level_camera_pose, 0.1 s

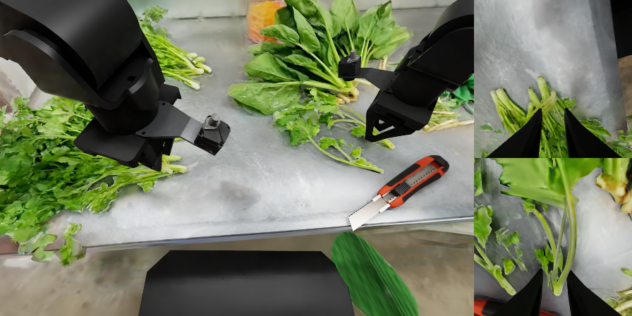R 243 298 228, 0 100 0, 61 0 79, 26. L -111 254 149, 0 100 0, -31 -1 -95, 24. Base. Camera 318, 0 86 50, 100 0 0
R561575307500600500561500579026 L472564287500600500469499405024 B500500500

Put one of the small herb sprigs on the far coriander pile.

L472564287500600500469499405026
